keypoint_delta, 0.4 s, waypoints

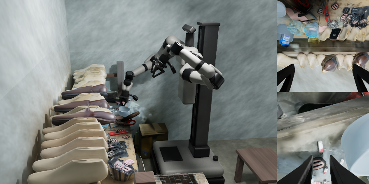R -124 824 1930, -19 98 -6, -14 -8 -99, 25. L 91 452 1574, -57 82 -2, 7 2 -100, 89. Camera 859, 0 34 94, 100 0 0

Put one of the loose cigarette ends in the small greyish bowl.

R497523499503501503501500494
